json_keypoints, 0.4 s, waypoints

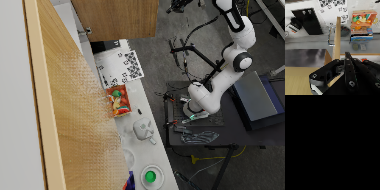R 280 -393 720, 67 9 -74, -17 98 -4, 0. Camera 425 383 1474, 0 -33 -94, -100 -1 0
{"arm": {"points": [199.3, -404.1, 808.7, 281.4, -403.3, 720.6, 277.9, -383.6, 719.8]}}

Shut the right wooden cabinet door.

{"arm": {"points": [193.8, -464.0, 801.9, 282.6, -465.3, 720.6, 279.0, -445.4, 718.8]}}
